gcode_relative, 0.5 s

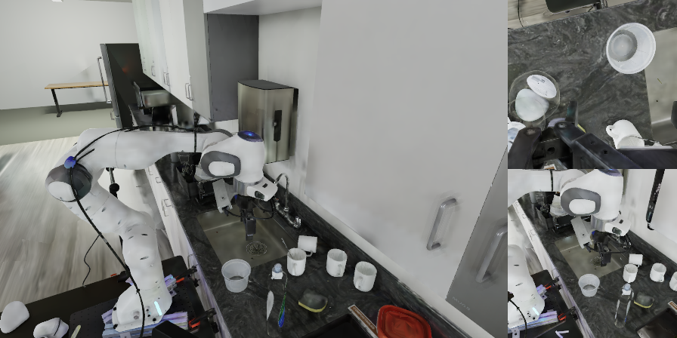R 321 -199 475, 1 10 -99, 24 97 10, 84. Camera -8 -901 1054, 41 81 -42, 89 -46 0

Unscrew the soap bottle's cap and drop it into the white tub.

G91 G1 X28.3 Y-118.9 Z-0.5 A-4.8 B0.1 C-1.5 S84.0
